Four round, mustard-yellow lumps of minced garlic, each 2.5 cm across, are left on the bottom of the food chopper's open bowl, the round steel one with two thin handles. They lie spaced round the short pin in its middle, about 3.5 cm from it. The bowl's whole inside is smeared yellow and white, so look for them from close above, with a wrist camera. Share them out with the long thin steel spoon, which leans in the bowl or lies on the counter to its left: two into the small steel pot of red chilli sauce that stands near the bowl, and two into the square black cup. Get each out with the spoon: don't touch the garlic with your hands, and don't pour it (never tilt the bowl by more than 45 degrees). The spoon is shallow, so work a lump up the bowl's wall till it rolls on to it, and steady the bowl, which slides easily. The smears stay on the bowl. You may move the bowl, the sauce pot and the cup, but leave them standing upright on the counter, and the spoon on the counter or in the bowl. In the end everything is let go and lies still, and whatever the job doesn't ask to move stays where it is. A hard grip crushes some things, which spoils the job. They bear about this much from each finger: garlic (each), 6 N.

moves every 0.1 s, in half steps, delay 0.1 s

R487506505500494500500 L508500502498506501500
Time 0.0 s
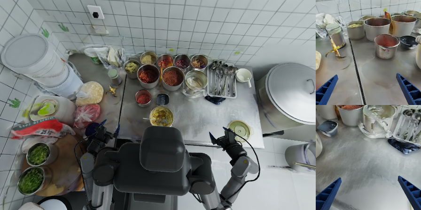C570 R600750298474559576594498534101e578722195 L420753310532529590594502466101e423716190

R473512508501488502500 L516498505497514504500
R442526518502474504500 L534496511493530508494e418482520
R419536526502462504500e532492517 L545494516491542512494e390478536
R399542533501454506500e545492528 L558490518490552515492
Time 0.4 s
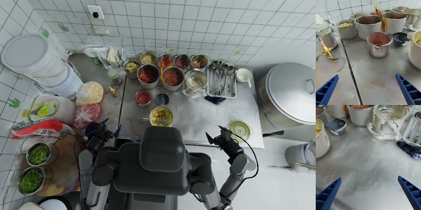C570 R589754301461557572587498549101e581723198 L426753312547535581586504449096e410714196

R391552530499450507500 L562490521488556516495
R387550535502448508500 L561490524488558516492
R386546538504448507500e545514573 L563490523488558516494
R386546538503450505500e545510582 L563490523488558516491
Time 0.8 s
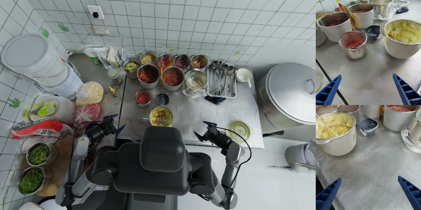C570 R567764308436554554564500577101e588725210 L439751316570548553558505419087e388710215

R389550534500450504500 L563490523488558516494
R390548536503450505500 L560486522488554520492
R390546537503450505500 L558484518487548523494
R404540532503462505500e508512603 L552482512489536534481
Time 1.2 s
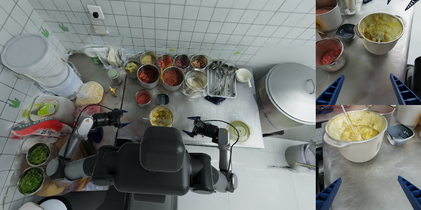C570 R545774314419552528533501594101e593729228 L451749319576562519523501403076e376703245

R415534528502472504500e505504584 L549480505492526543484
R449528515500484500500 L552486499496520546478
R469516510500492500500 L555492497498514542485
R487508505 L560504497501510531486
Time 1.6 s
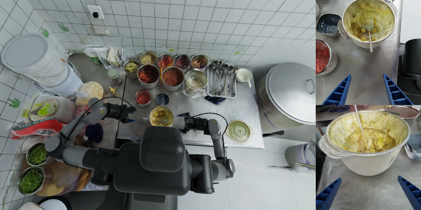C570 R534780318415550518521500598101e593730240 L461748319555583505512499401048e377695270

R494502501e512488505 L564514497502506520493
Re517484502 L550518495500504512500e534500557
L535512497500504504500e521488539
L514506501
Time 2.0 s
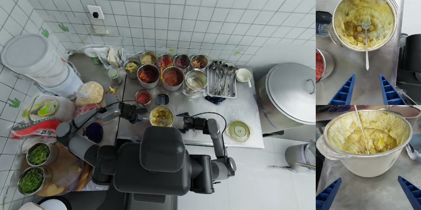C570 R533780318415550517520501598101e594729241 L471751318547588504509500400042e383695283

L504502500
hold
hold
R493504504 L504508503501498502500
R487506505 L508518502
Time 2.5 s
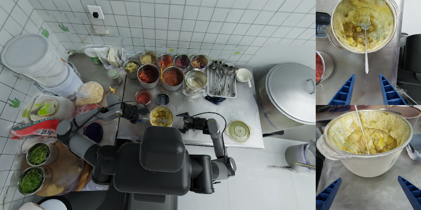C570 R532780318415550517520500598101e594730242 L471751319547588505509500400042e384695285

R476512506 L516534500501496502484
R468518508 L522544499499496503484e515514515
R468518508 L523546496498498501484e515514515
R473516508 L520540503501500502492
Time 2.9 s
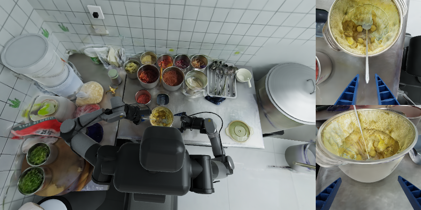C570 R527783320415550517520500598101e592731243 L475759319545589506512501401023e386698287

R482510505 L513528502500500500495
R489506501 L509516500
R496504500 L503508501500500500481
R497504499 L502502499500500500482
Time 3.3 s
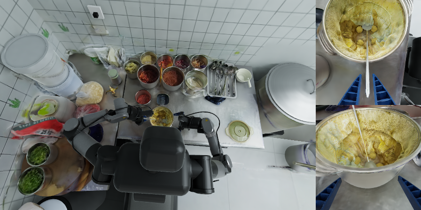C570 R525784320415550517520500598101e590732244 L477763319545589506511501401007e388701288

L500500500500500500494
L500500500500500500495
L500500500500500500495
L500500500500500500495
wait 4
L500490500
L502482499499500503495
L504462503502504508495
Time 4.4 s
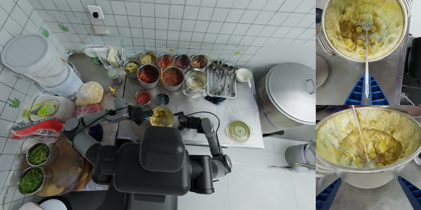C570 R524784320415550517520500598101e590732244 L477762319544589506512500401006e389699290

L508446507503508510495
L513440516508520514495e532446553
L515444524511530519495e544436560
L518454529515540524495
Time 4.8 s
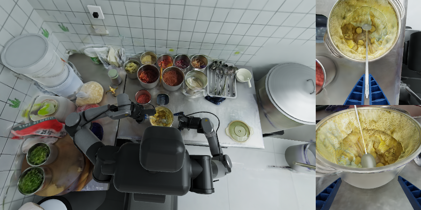C570 R524784320415550517520500598101e590732244 L479751321535594504498505400006e396693298

L524462530518548524495
L530466525519550526495
L532466521517550527495e579438548
L534472516516546525495e573428537
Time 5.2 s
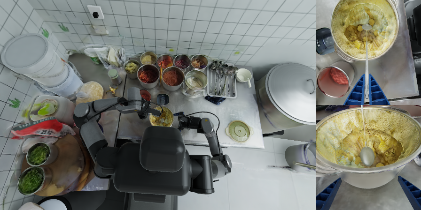C570 R524784320415550517520500598101e590732244 L484745326519598506461513409006e409684308

L530474513517542523495
L523484504511530517495
L514490501506518511495
L504496500503508505495e513470502
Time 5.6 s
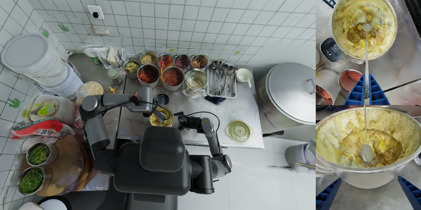C570 R524784320415550517520500598101e590732244 L488741327509599511440514421006e419674313

Le502478499
hold
hold
hold
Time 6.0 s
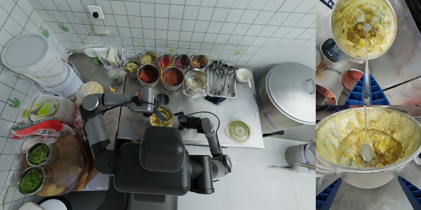C570 R524784320415550517520500598101e590732244 L488741327508599512440514422006e421672313

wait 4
L504506498498498501495
L507512496498494501495
L512522493497488504495
L514528492497484506495e534476504
L512524493497488506495e530466501
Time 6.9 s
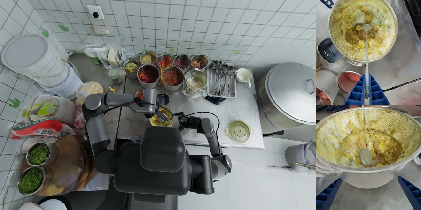C570 R524784320415550517520500598101e590732244 L491745325506599509446511417006e423672314

L506516499500492504495
L494516501497496495495
L482518505495498487495e457488487
L461528508494496476495e412496473
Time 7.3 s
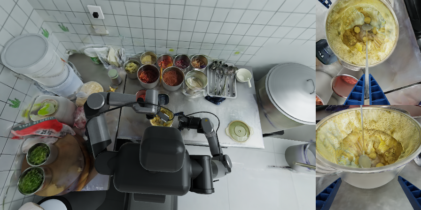C570 R524784320415550517520500598101e590732244 L490749325509599507449511414006e421670312

L448532508493496467495
L449542503490496465495
L458546498489496463495
L470542491487494468495
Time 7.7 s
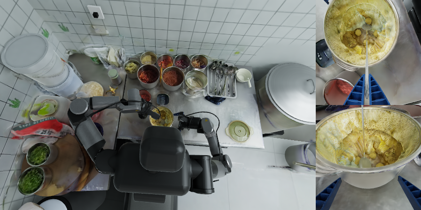C570 R524784320415550517520500598101e590732244 L482756326534594502454519413006e402673304

L474536489488492474495
L484524493490494478495
L485518494490494482495
L491510496491494484495
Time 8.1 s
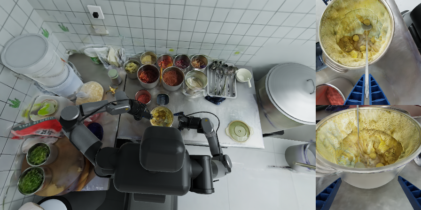C570 R524784320415550517520500598101e590732244 L479761324549587497460519410006e391678297

L489508497491494484495
L487504501491494484495
L483502502490494482495
L480500504487492480495
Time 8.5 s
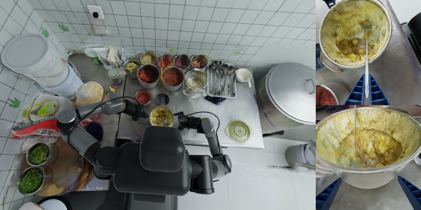C570 R524784320415550517520500598101e590732244 L477761323559580493464518408006e387681292

L474502507485492476495
L472508506479492470495e481550469
L469512506475490466495e489564472
L468506492475482466495
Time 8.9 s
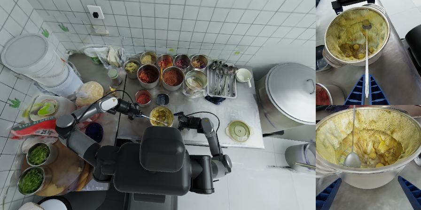C570 R524784320415550517520500598101e590732244 L472762324575565485471512405006e383687286

L468498479474476469495
L467480477478472480495
L469464485484470491495
L480450518488476500495
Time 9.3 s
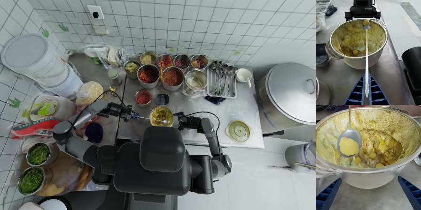C570 R524784320415550517520500598101e590732244 L466757321586550493492500400006e379690279

L488450548490480503495
L493456579496484502495
L493470591497488504495
L496490591499490503495
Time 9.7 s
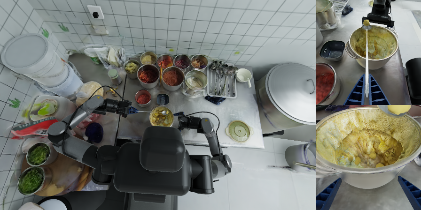C570 R524784320415550517520500598101e590732244 L463749334586552500504494400006e379687280

L497506591501490502495
L498530583500490504495
L500540580500490509495e542542543
L501546568499492510495e543540540
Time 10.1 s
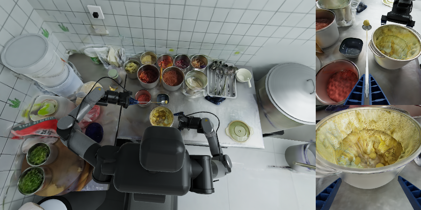C570 R524784320415550517520500598101e590732244 L463754351583555506512494401006e386692289

L504542562499492507495
L503534544501494506495
L504524528
L501512515
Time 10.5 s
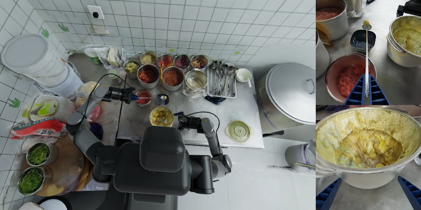C570 R524784320415550517520500598101e590732244 L463761361581558510516495401006e392697294

L500504504
hold
hold
L500502500498500505495
L502502499498500508495
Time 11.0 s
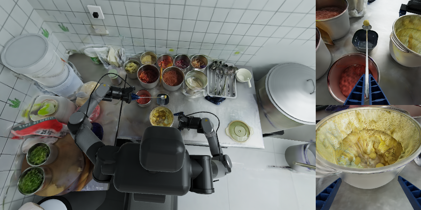C570 R524784320415550517520500598101e590732244 L463762361580560510516494401006e394697296

L508500498499502514495
L509502495496500523495
L519490497498502533495
L525480500497502540495
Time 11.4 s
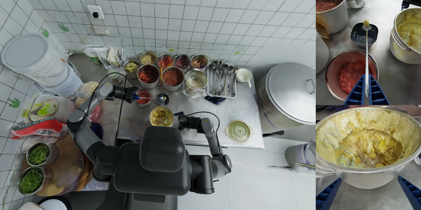C570 R524784320415550517520500598101e590732244 L465762360569572508518494402006e396690299

L539458504496502548495
L544446505495504553495
L550440509496506548495
L545446512498502542495
